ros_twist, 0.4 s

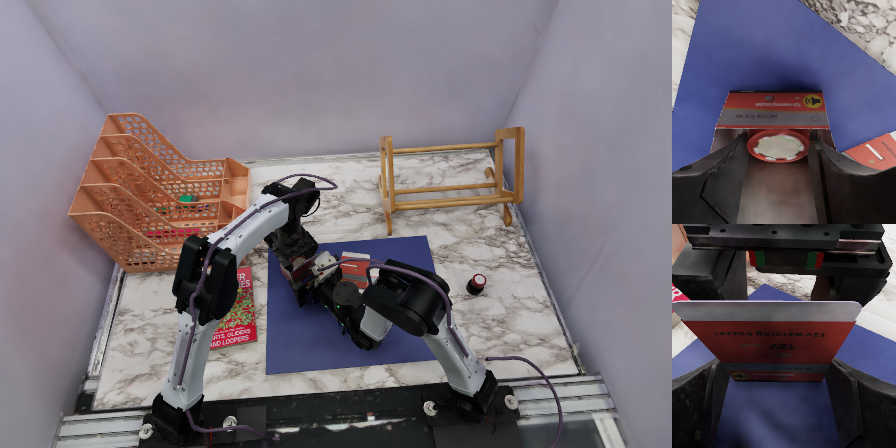R 338 45 35, 80 60 -6, 60 -80 -1, 81. L 364 60 45, 5 7 -100, 55 -83 -3, 50. Camera -127 -18 934, 56 -2 -83, -7 -100 -2

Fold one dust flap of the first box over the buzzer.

right_twist: {linear: {x: 0.000, y: 0.000, z: 0.000}, angular: {x: 0.00, y: 0.00, z: 0.00}}
right_gripper: {position: 0.070}
left_twist: {linear: {x: 0.000, y: 0.002, z: 0.006}, angular: {x: 0.03, y: 0.01, z: 0.00}}
left_gripper: {position: 0.040}
